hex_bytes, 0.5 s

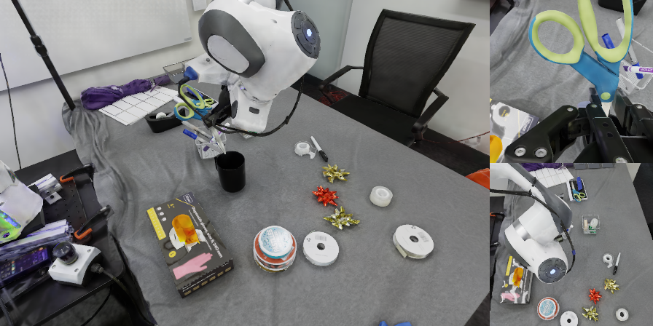R -99 376 568, -54 71 45, 64 0 76, 21. Camera 618, -3 67 74, 100 5 0

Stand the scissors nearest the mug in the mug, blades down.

61D7FF9BC7F681E80DFFE
